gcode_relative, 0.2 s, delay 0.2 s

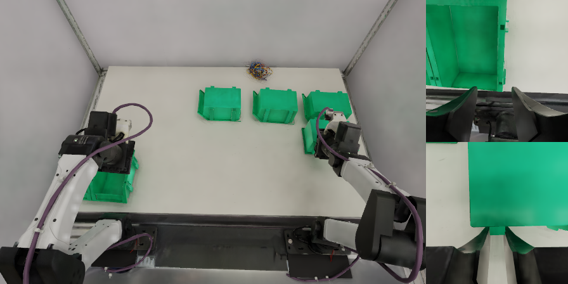R 316 -355 61, 73 -5 -68, -5 -100 3, 19. L 189 318 136, 36 8 -93, -4 -99 -10, 46. Camera -115 16 851, 49 2 -87, 2 -100 -1

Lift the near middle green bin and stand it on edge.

T1 G91 G1 X-11.9 Y-0.4 Z15.6 A-0.2 B0.1 C-0.2 S51.6
T2 G91 G1 X0.0 Y0.0 Z0.0 A0.0 B0.0 C0.0 S45.7
